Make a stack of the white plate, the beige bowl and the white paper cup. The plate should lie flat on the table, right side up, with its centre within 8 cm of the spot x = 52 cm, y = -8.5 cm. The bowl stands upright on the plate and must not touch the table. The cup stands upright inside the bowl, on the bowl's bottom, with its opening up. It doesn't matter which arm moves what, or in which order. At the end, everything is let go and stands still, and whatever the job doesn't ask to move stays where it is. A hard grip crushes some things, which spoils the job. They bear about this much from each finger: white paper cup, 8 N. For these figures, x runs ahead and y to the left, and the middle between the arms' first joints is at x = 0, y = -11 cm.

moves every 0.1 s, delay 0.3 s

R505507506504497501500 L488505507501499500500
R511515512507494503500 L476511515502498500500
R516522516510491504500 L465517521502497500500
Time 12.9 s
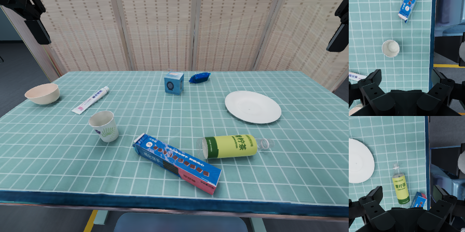C542 R564523297498600496490496401085e556434183 L439521307501600500494500400085e431435189

R515523513509492504500 L466518520
R515526512509491504460 L464521521501498501460
R515526514510490503460 L463522523501498502460
R516528516512489504460 L460522526501498502460
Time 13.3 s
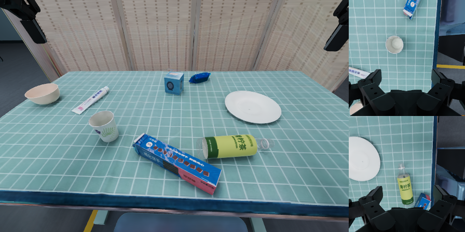C542 R567525301495600503495503400085e557434183 L433522311501600503497503400085e432434191

R512524513510491503463 L466519522501499502463
R511525513510491504472 L464519523501498502472
R510526515511490504480 L462519525501498502481
R511528517512489505489 L458520527501498502490
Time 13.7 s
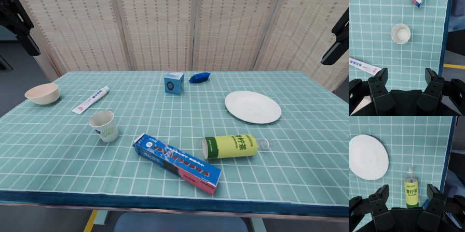C542 R572531305492599512503513401060e559433185 L424527316501600505500505400060e432432198

R508524513509491505500 L464518523
R509525514509491505500 L463519524500499502500
R510525516510490504500 L462520526501499502500
R512528518512489504500 L458522528501498502500
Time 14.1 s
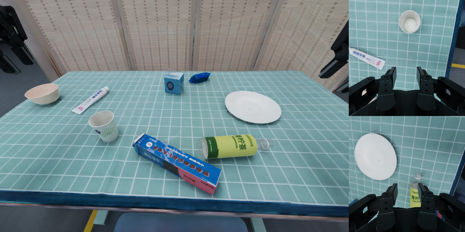C542 R577538309488597522511523403036e563432189 L415531323501600508504508400036e432429206

R510525514510491503500 L464520523
R510526514510491503500 L463521524500498501500
R510526516510491503500 L462522525501498501500
R512528518511490504500 L459523528502498501500
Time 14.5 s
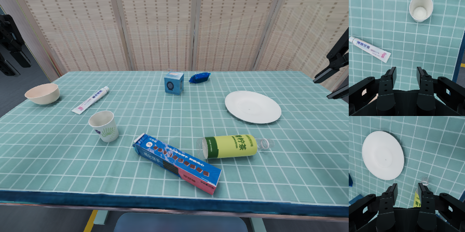C542 R581544314480593531520535408036e570431196 L404536330500599510507510401036e430427217

R511524515509492503500 L466521524
R513524516509492502500 L466523525501498500500
R514523519510491501500 L466524526501497500500
R515525521512490502500 L462526529502497500500
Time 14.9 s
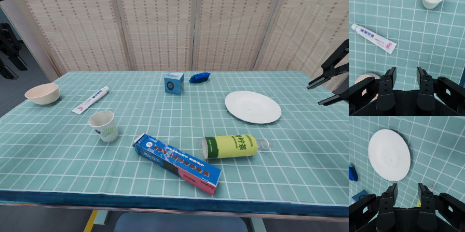C542 R584550318474589538525544414036e577430202 L395540335498599512510512401036e428427226

R513521518510492501500 L467523525
R512521518510491502500e539516524 L466525525502498500500
R510521519511491503500e547523518 L465526526502498500500
R510523521513490504500 L462528528502497501500
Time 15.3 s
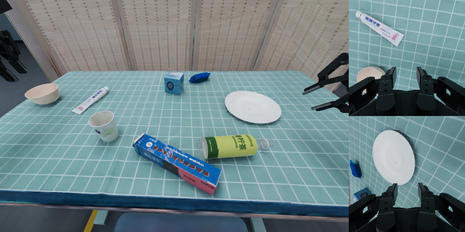C542 R588558322468584544530553421036e588433210 L386545341498599513513514402036e426428236

R507518518512492504500 L467525524
R504520519513492506500 L467528525502498501500
R503522520513491506500 L467530526502497500500
R503524522514491506500 L465532527502497500500
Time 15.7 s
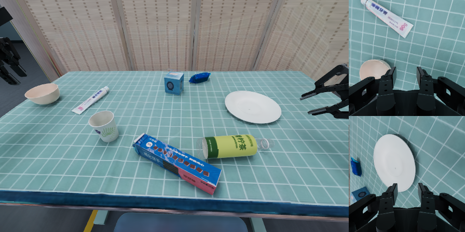C542 R593565326463579548538560430036e600439217 L376551348497599516516516403036e424431248

R502521520512492506500 L469530524
R499521519512493506500 L474531522502498501500
R498519517511494505500 L481530520
R497518516510495504500 L486528518
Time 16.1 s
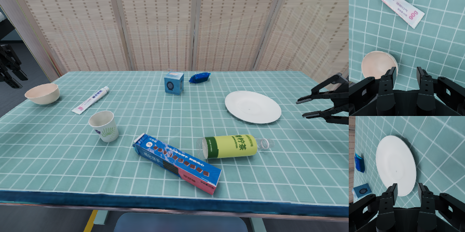C542 R595571330456574551541567438036e612447218 L369557353497598517519517403036e422434257

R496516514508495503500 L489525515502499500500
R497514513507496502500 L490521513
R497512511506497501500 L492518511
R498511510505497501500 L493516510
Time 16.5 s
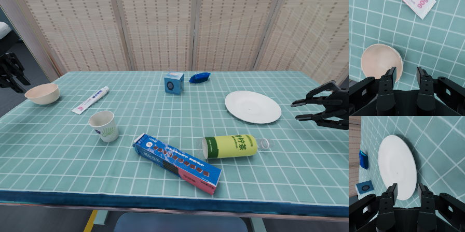C542 R595576333449567555541574447036e622457217 L364565357496598518521519404036e420439265

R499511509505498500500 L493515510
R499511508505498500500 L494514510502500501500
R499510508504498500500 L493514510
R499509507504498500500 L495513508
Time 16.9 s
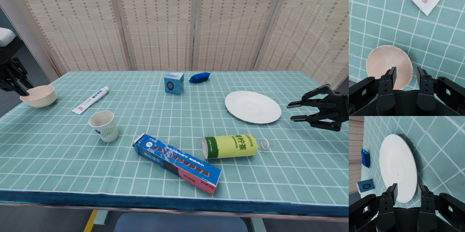C542 R594579335447564556541577451036e626463218 L362568359496598519522519404036e419441269

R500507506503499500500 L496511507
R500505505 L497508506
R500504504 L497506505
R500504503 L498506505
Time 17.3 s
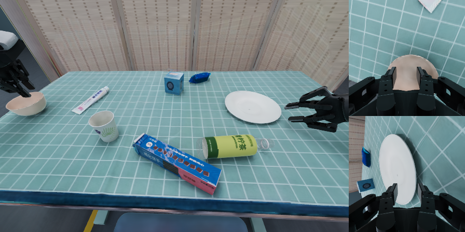C542 R594580336446562556541578453036e628465218 L361570360495598519523520405036e418442271

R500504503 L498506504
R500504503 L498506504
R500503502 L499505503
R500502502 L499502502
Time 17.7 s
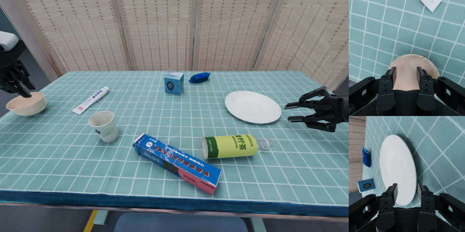C542 R594581336446562557542579454036e629467218 L361571361495598520522520405036e418443271

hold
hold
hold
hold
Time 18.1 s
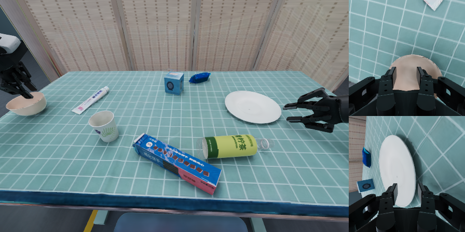C542 R594582337446561557542579455036e629468218 L360572362495598520522521405036e417444272

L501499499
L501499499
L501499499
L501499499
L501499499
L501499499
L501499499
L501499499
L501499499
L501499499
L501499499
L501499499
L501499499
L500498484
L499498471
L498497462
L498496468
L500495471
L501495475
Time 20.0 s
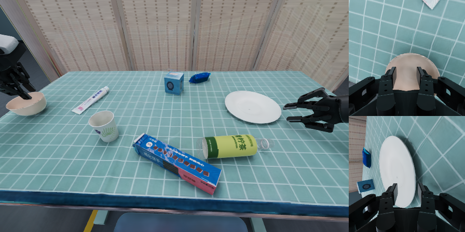C542 R594582337446561558542579455036e630468218 L359572358495598520522520405036e417443271

L501497477
L500498479
L500498481
L500498484
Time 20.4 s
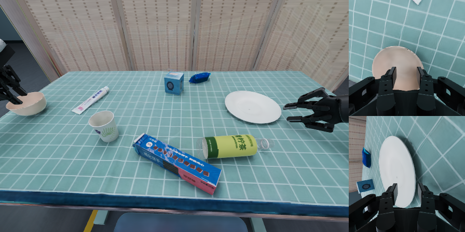C542 R595582337446562557542579455036e629468218 L359571350496598520522520405036e417440266

L500498486
L499498486
L499498486
L499498488
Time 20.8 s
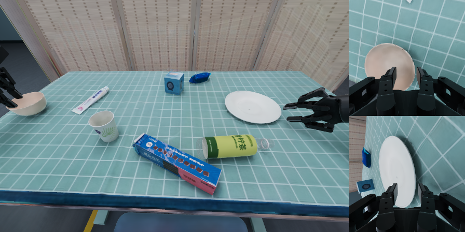C542 R595582337446562557542579455036e629468218 L358571346496598520522520405036e417439264

L499498491
L499498494
L499499496
L499499497
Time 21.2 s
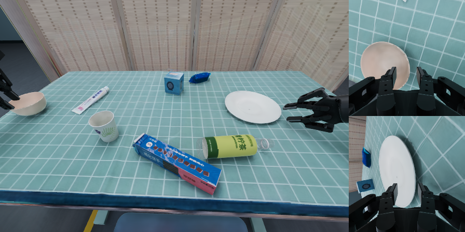C542 R594582337446562557542579455036e629468218 L358571344496598520522520405036e417438262

L499500497
L499499497
L500499498
hold
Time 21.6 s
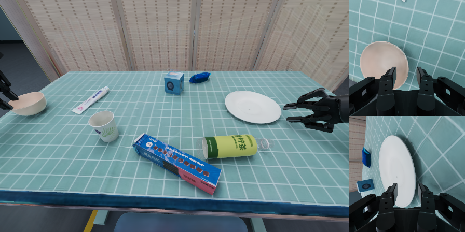C542 R594582337446562557542579455036e629468218 L358571343495598520522521405036e417437262

hold
hold
hold
hold
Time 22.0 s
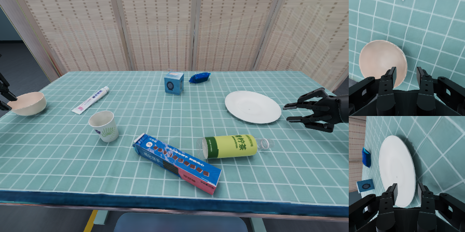C542 R594582337446562557542579455036e629468218 L358571342495598520522521405036e417437261

hold
hold
hold
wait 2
R500502501
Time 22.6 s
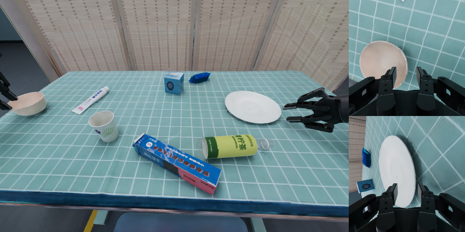C542 R594582337446562557542579455036e629468219 L358571343495598520522521405036e417437261

R500505502
R500508503
R500511504
R500513505
R501514507
R502512509
R501511511
R499511512
R497512513
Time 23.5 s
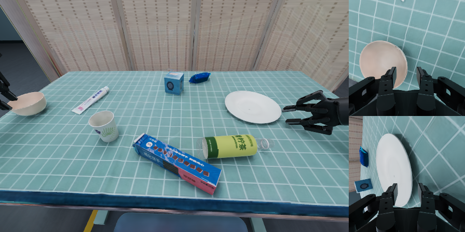C542 R594584336446562556542578454036e630469220 L358571342495598520522521405036e417437261

R496513514
R496513514
R497514514
R497514514
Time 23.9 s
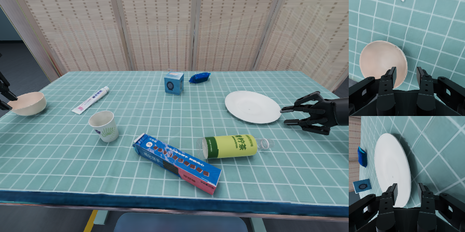C542 R593585337445563556542578454036e630470221 L358571342495598520522521405036e417437261

R497514514
R500500500500500500500
R500500500
hold
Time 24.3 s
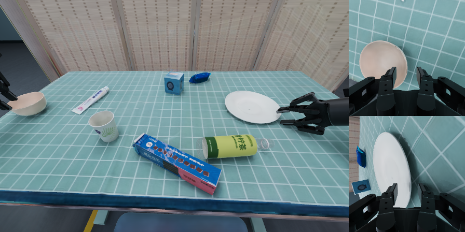C542 R592587339446563556542578453036e631471223 L358571342495598520522521405036e417437261

hold
R499500501
R496499504
R494499506 L500508501
R492499508 L499515502
R491499510 L499520502
R493500509 L499517504
R494500509 L499515505
R497500509 L498512506
